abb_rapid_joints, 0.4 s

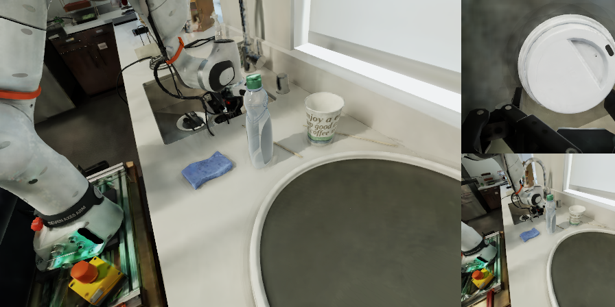R joints 15 39 6 -116 -11 154 32, 534 226 -144, -3 0 -100, 4 100 -1, 86. Camera 283 -482 415, 20 71 -67, 89 -41 -18
MoveAbsJ [15.4,38.9,6.4,-116.0,-10.7,153.8,31.9], vmax, fine, tool0;
g_MoveTo 86.0;

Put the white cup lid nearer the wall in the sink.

MoveAbsJ [16.0,41.7,5.7,-115.8,-12.2,157.6,31.4], vmax, fine, tool0;
g_MoveTo 59.8;
